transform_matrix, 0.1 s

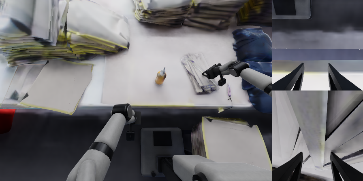R 573 -222 45, 41 14 -90, -55 82 -13, 47. L 221 322 90, -2 0 -100, 0 100 0, 40. Camera 162 297 754, 35 0 -94, 1 -100 0
right matrix: -0.724 -0.554 0.412 0.573 -0.551 0.823 0.138 -0.222 -0.416 -0.127 -0.901 0.045; gripper: 0.047
left matrix: -1.000 -0.004 -0.020 0.221 -0.003 1.000 -0.003 0.322 0.020 -0.003 -1.000 0.090; gripper: 0.040

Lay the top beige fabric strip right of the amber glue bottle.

right matrix: -0.722 -0.554 0.415 0.572 -0.551 0.822 0.140 -0.223 -0.419 -0.128 -0.899 0.039; gripper: 0.048
left matrix: -1.000 -0.003 -0.019 0.221 -0.003 1.000 -0.003 0.321 0.019 -0.003 -1.000 0.090
